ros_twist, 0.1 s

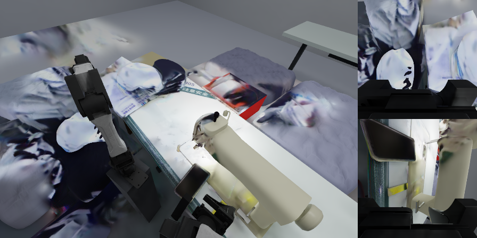R 72 -71 290, 82 -3 -57, 56 -8 82, 72. L 159 748 310, 12 55 -83, 98 -18 2, 50. Camera -118 -3 922, 53 38 -76, 60 -80 1

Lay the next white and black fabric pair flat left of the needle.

right_twist: {linear: {x: 0.000, y: 0.000, z: 0.000}, angular: {x: 0.00, y: 0.00, z: 0.00}}
right_gripper: {position: 0.074}
left_twist: {linear: {x: 0.132, y: 0.006, z: 0.000}, angular: {x: -0.06, y: -0.01, z: -0.03}}
left_gripper: {position: 0.051}
